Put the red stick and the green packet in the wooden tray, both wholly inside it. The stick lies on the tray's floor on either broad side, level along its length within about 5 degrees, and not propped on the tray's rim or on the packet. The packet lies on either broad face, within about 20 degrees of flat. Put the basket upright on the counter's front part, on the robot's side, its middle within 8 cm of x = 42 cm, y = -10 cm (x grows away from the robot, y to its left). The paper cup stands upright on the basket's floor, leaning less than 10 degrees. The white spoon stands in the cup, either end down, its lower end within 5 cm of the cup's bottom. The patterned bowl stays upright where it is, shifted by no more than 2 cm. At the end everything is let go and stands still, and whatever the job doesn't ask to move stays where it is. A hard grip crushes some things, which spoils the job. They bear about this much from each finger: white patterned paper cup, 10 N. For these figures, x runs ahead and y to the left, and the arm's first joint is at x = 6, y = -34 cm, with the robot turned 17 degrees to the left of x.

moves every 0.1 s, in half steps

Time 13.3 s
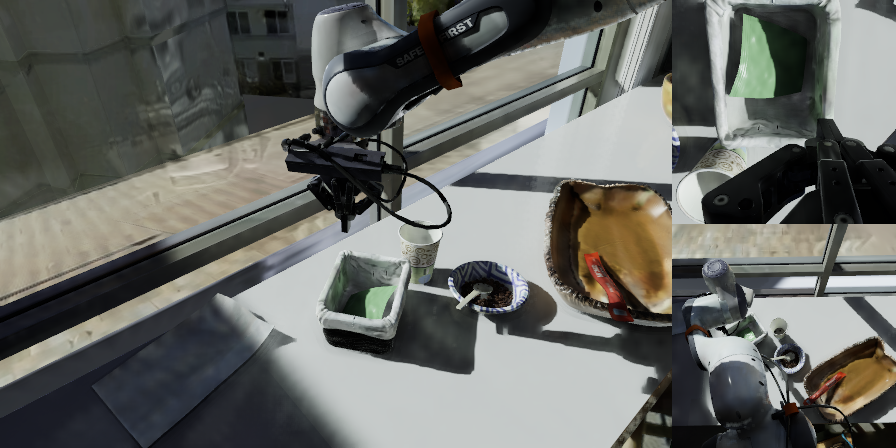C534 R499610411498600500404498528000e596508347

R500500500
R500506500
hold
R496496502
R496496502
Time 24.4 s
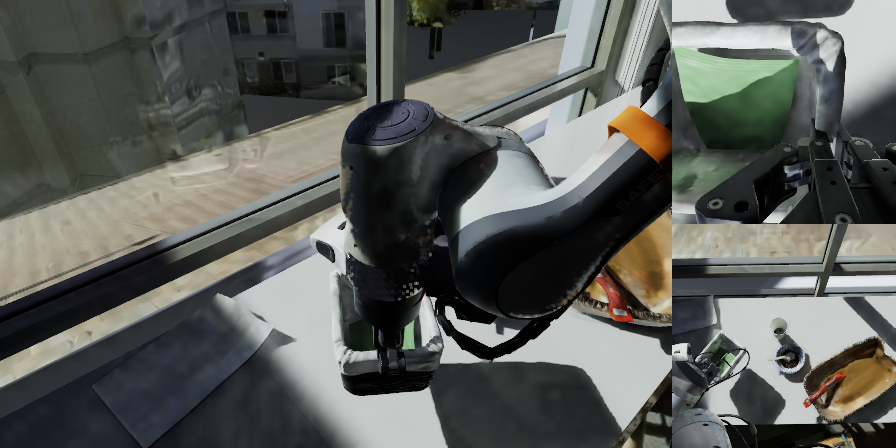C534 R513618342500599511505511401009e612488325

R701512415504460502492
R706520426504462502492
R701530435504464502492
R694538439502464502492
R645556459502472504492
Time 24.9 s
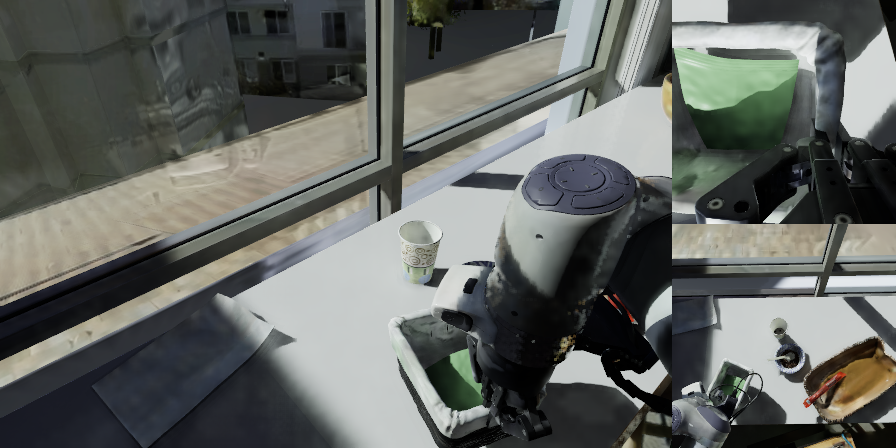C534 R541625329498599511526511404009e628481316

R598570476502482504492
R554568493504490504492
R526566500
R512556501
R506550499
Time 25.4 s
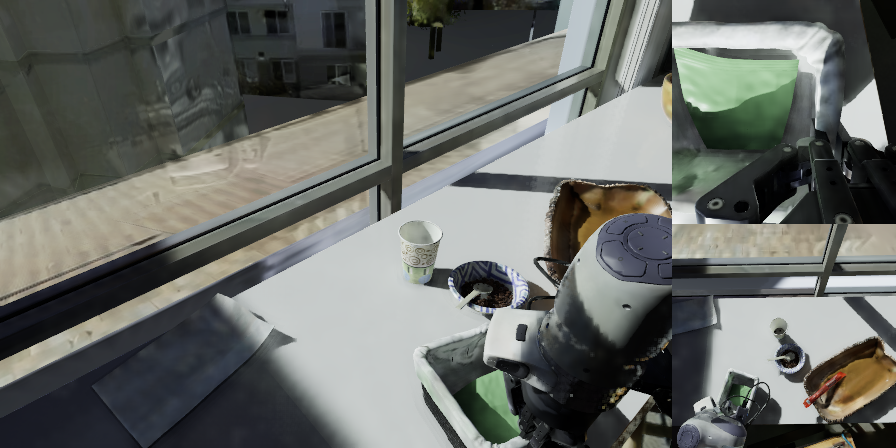C534 R553637326496599513534514407009e625481319

R502532500498502500540
R498518502498502502540
R498508502500502502540
R500502504500502502540
R504502502500502502536
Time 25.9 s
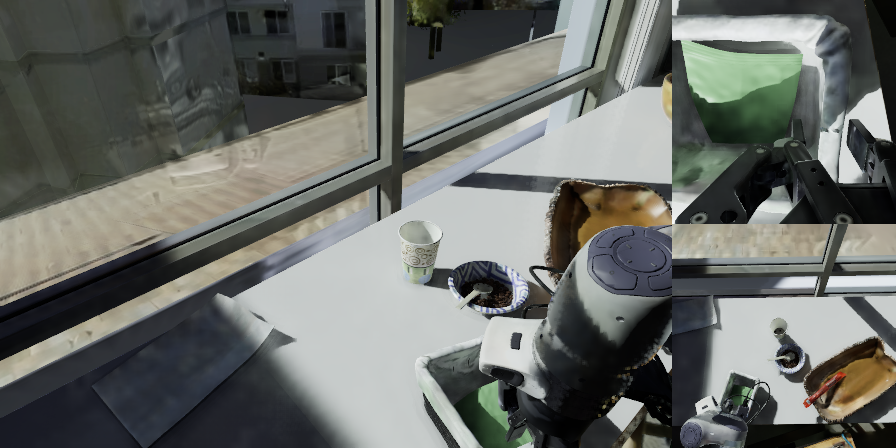C534 R553640326495599512534513407042e621483321

R506504501500502500528
R508504499500502500519
R508504499500502500509
R508476499
R508450499
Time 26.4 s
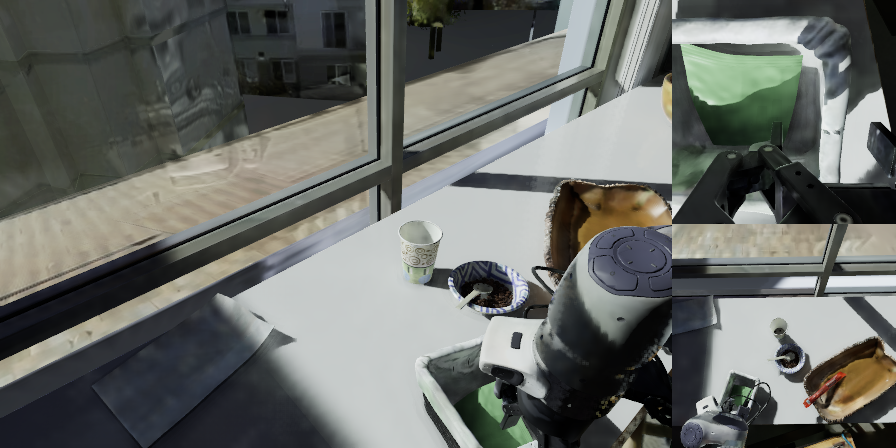C534 R553640326495599512533513406065e621483322

R510406499
R516368501
R524358504506494499500
R530362499508492499500
R534404495506492499500
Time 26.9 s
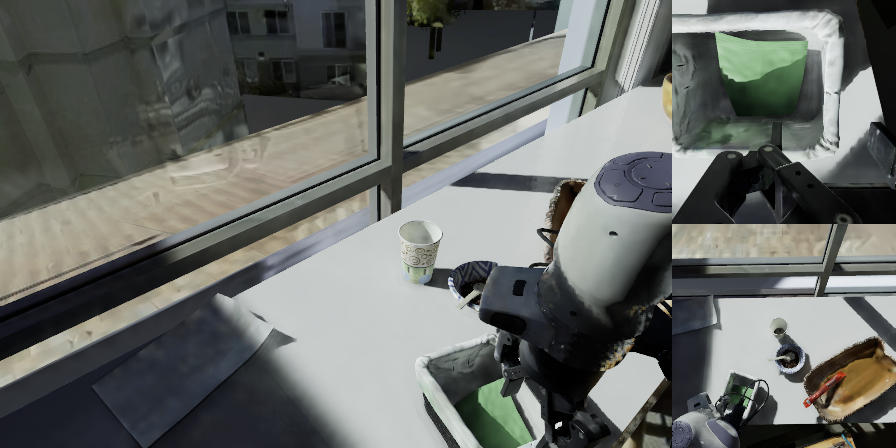C534 R551622327494599512531513406065e637478311

R534442493504494498500
R531474491500496496500
R525490492497496494500
R521494490497496494500
R517494490498494496500
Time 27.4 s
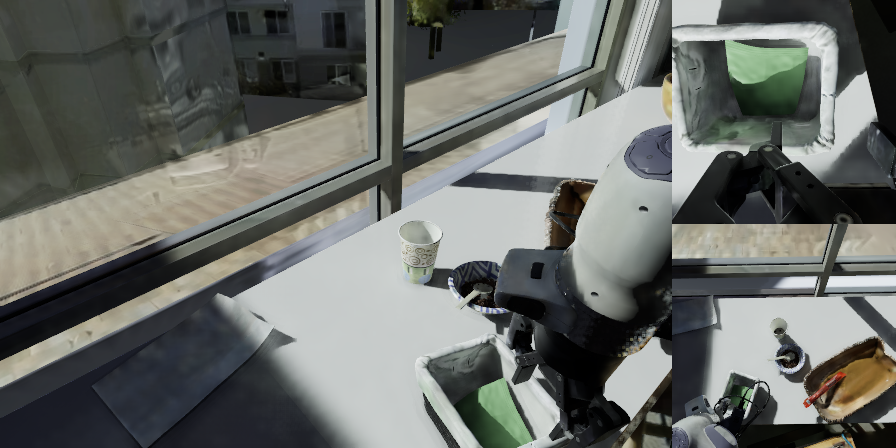C534 R553618326495599513532514406065e645478307

R513492493
R510492495
R506492497
R504496500
hold
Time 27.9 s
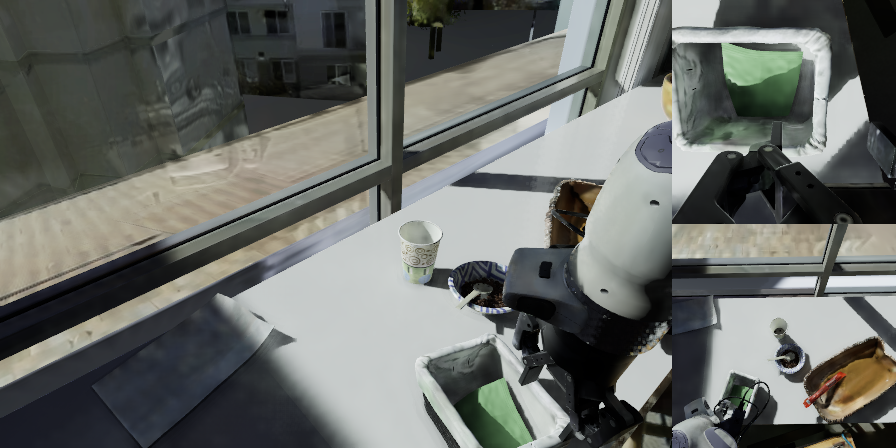C534 R555617325495599513534513407065e648478306

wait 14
R496500500
R496500500
R496500500
R494498501
R485512517493500507523
R475524534487498515523
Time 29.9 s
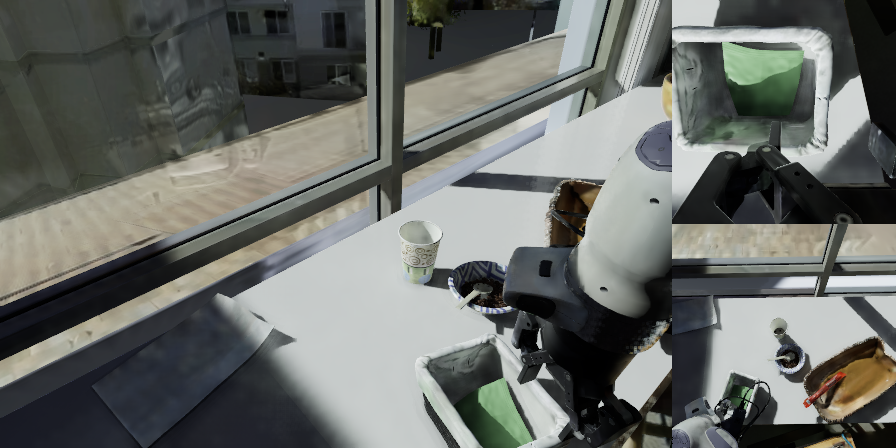C534 R554617326493599511533513407072e646478307

R465542557478494522520
R464558571472492528511
R462570575472492528500
R462578572474490528500
R461580556480490524500e371532539
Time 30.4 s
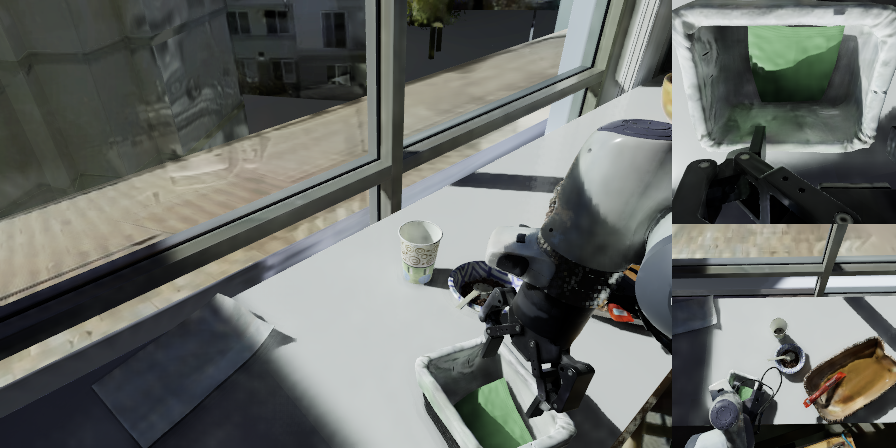C534 R548625339476597494534502406088e634479316

R453582542484490521500e368540533
R452582528489492517500e372544531
R454584520493492513500e376548531
R461582509499494506500
R466576501
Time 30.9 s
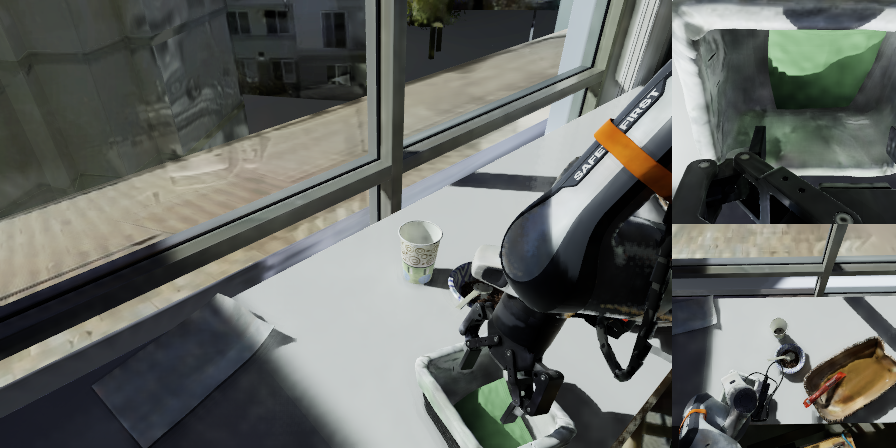C534 R543638343469594487537499407088e617485321

R469564495
R473556492
R480536496
R484520501
R488506503
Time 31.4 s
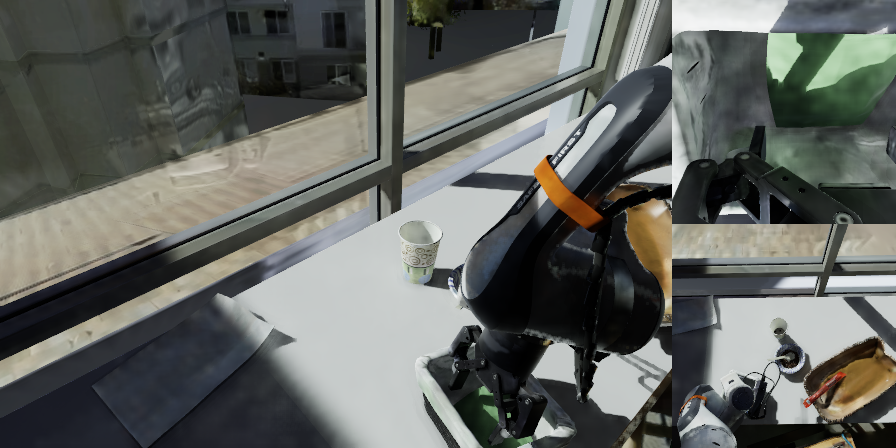C534 R540647342470594487538499407088e606491323

R490498503
R494494501
R494494499
R496496498
R498496498
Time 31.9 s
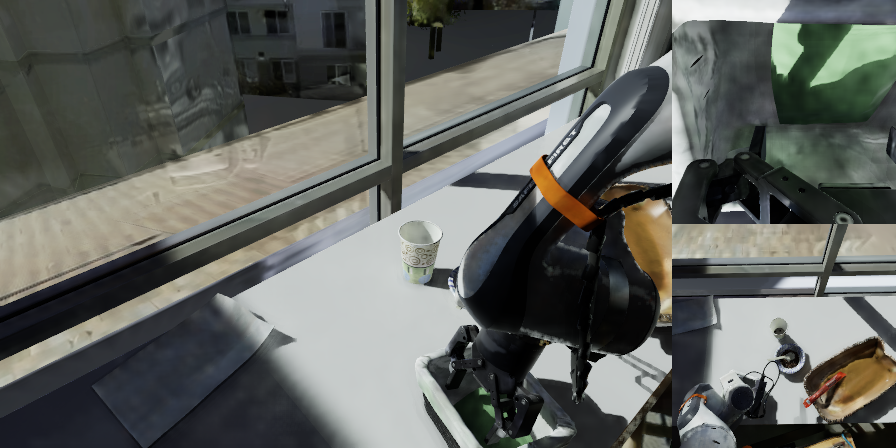C534 R539647342469594487538500407088e606491323

hold
hold
hold
R496502498
R492506497
R490508495
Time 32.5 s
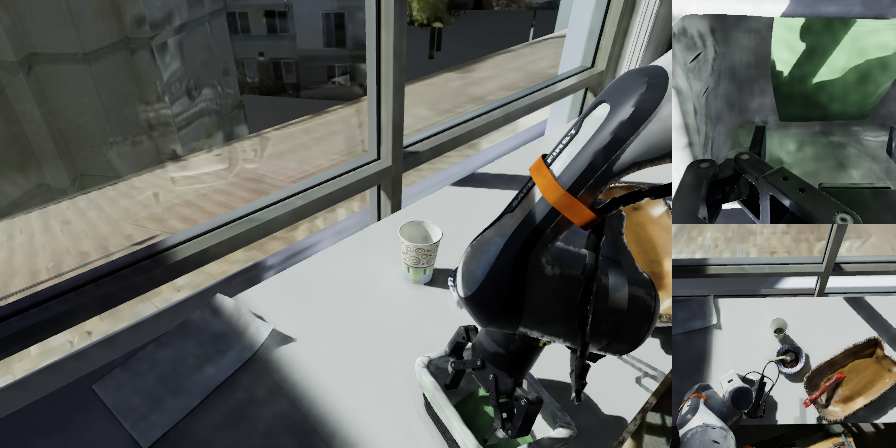C534 R539646342469594487538500407088e606491324

R488512495
R486518495
R488520497
R488522497
R488524497
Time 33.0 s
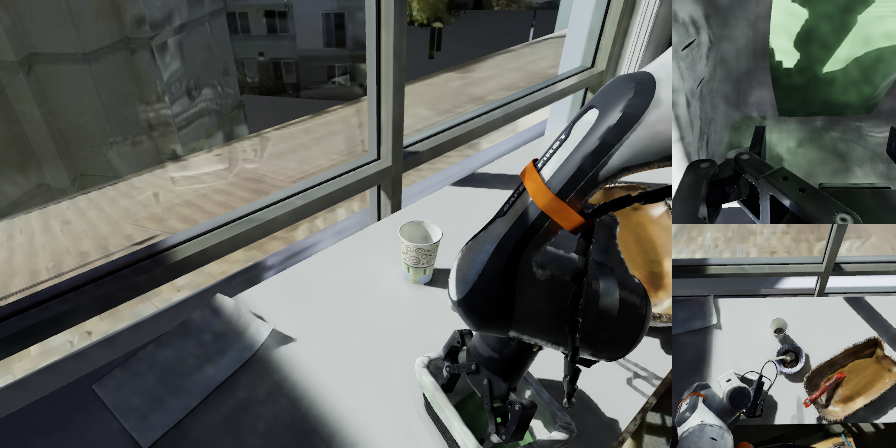C534 R537648341468594487538500407088e604492324

R488522497
R490522497
R492524497
R496526498
R496528498
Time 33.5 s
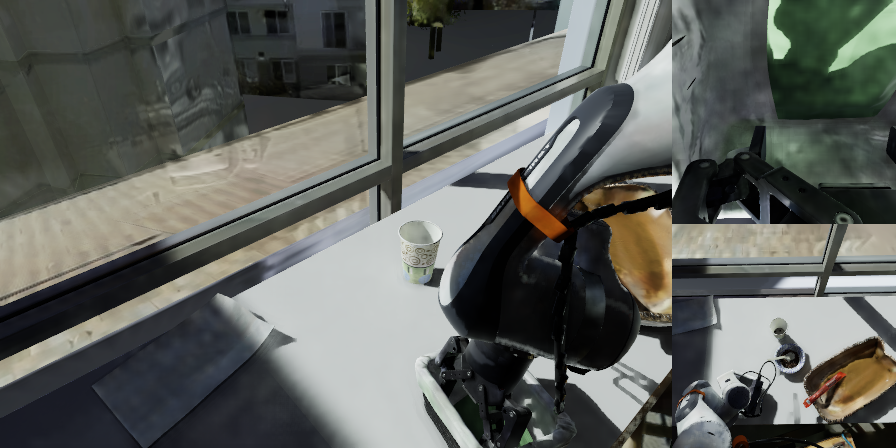C534 R535650340468594487538500407088e601494324

R498528500
R498526500
R498524500
R498522500
R498520500
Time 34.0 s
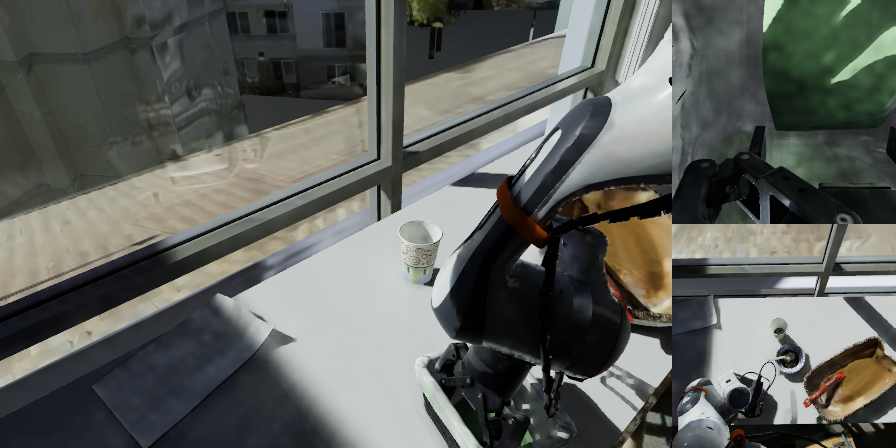C534 R535653340468594487538500407088e599496325

R498520502
R498520502
R498520502
R498518502
R498518502
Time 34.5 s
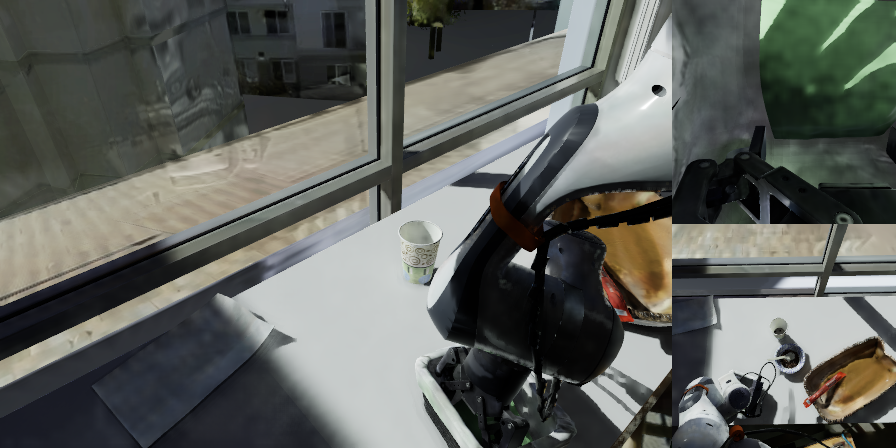C534 R535655339468594487538500407088e597498325

R498516504
R498512504
R498510504
R498508502
R498508502
R498508502
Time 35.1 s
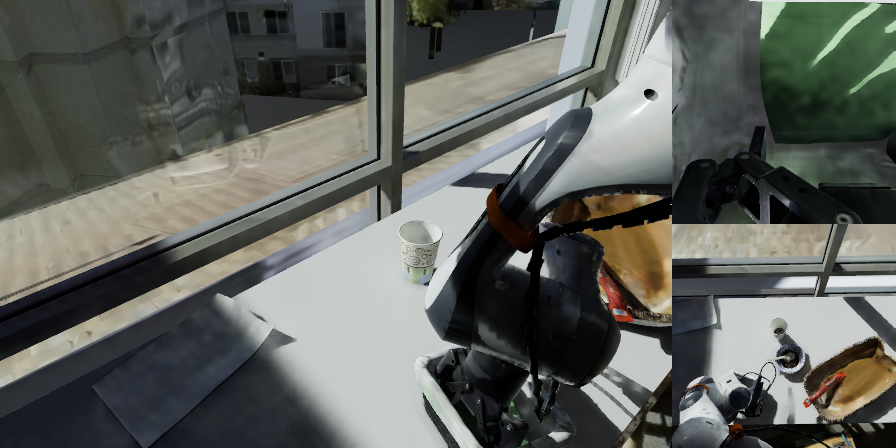C534 R535656340468594487538500407088e597498326

R498508502
R498506502
R500500500
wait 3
R500498500
R500494500
R498494502
R499494506
R497494508
R497494510
R497496508
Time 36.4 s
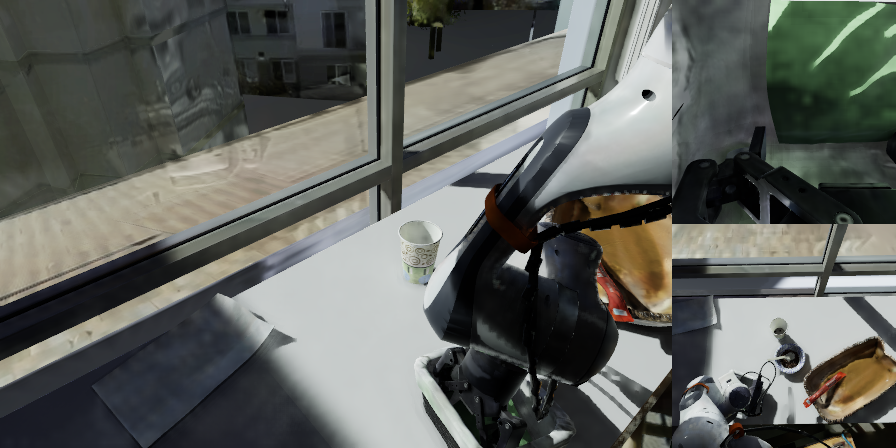C534 R535656340468594487538500408088e596499326

R499496506
R504496504
R508496501
R512496501
R516496503
R520496502
R524496504
R524496502
R522496502
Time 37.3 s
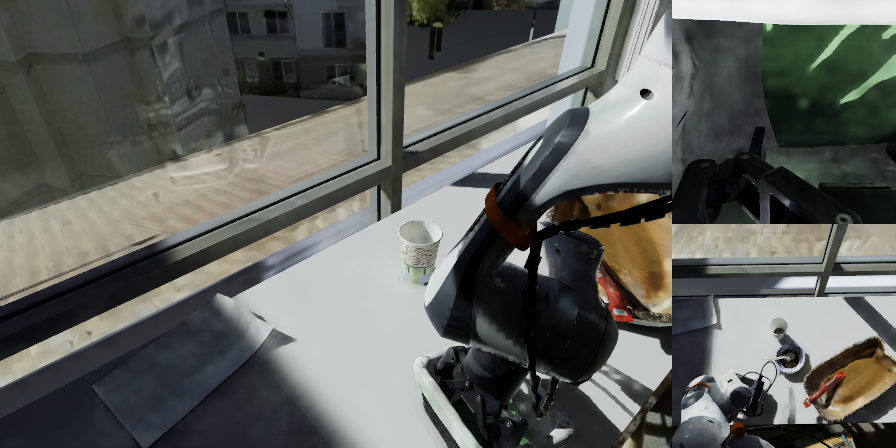C534 R536656341468594487538500407088e597498326

R518496500498500500473
R518496500500500500473
R516496501500498500474
R500500500
R500500500500500500504
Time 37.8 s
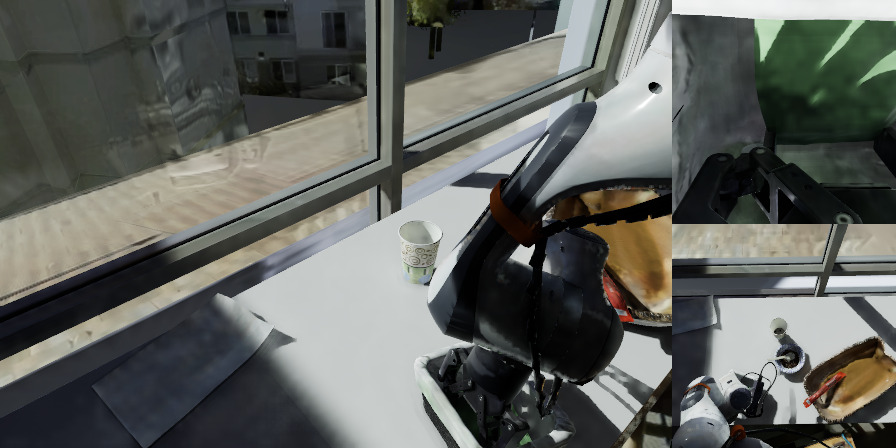C534 R536655340468594487538500407073e598498326

hold
hold
hold
hold
R502498500500500500510
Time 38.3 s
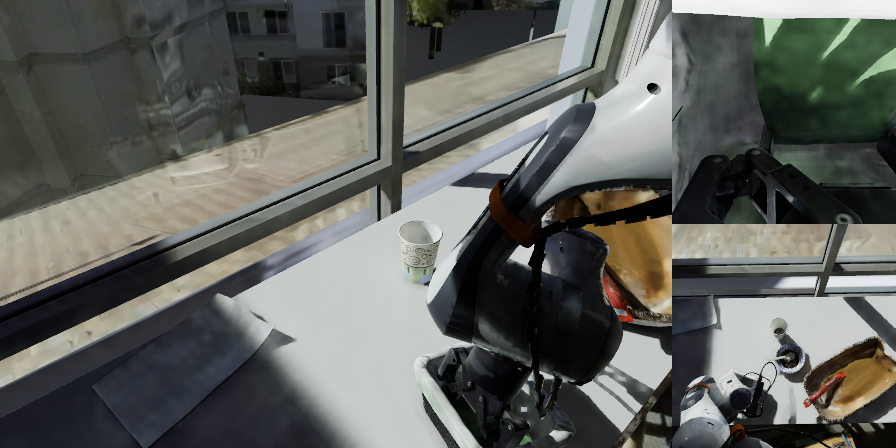C534 R536655340468594487538500407078e597498326

R502496500500500500510
R506496501500500500509
R510494503
R514494505
R519494506
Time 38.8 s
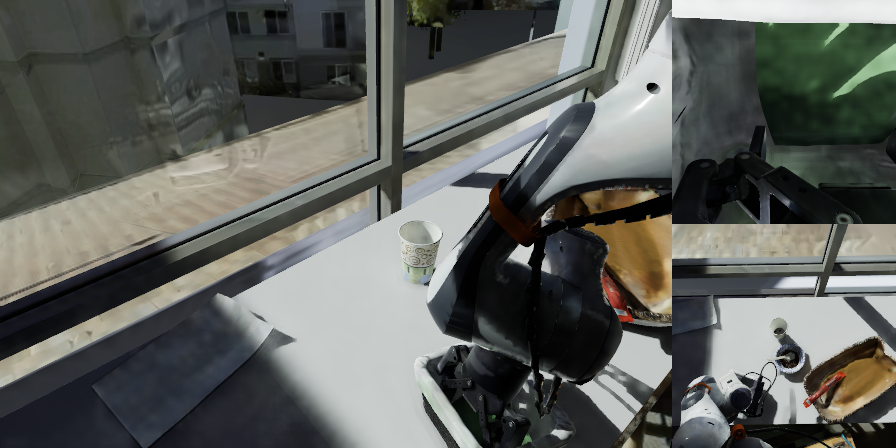C534 R536655341468594487538501407088e597498326

R523496506
R524498504
R522496502
R518496500
R516494501
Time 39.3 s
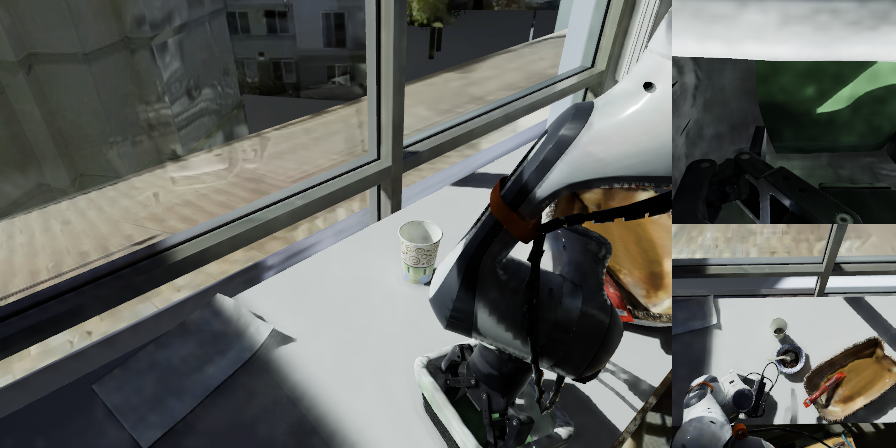C534 R538656341468594488537501407088e598498326

R514494499
R512494499
R512494499
R510492499
R508492497
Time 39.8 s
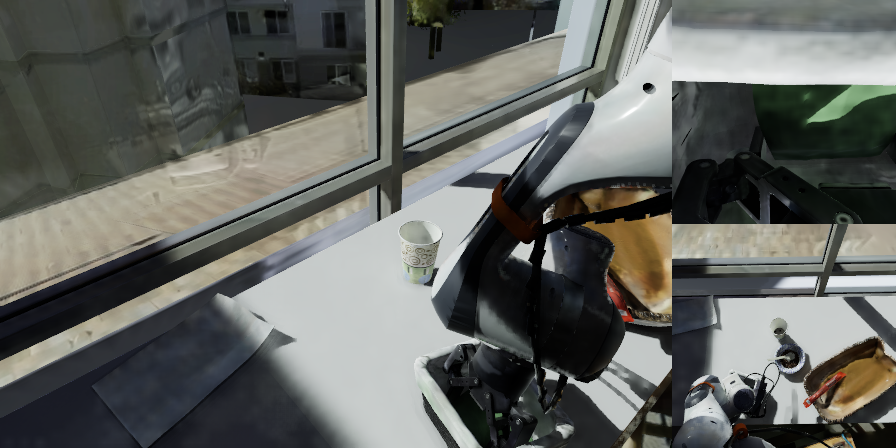C534 R539656342469594488537501407088e598498327

R502490496
R499490494
R497492494
R498494496
R498498496
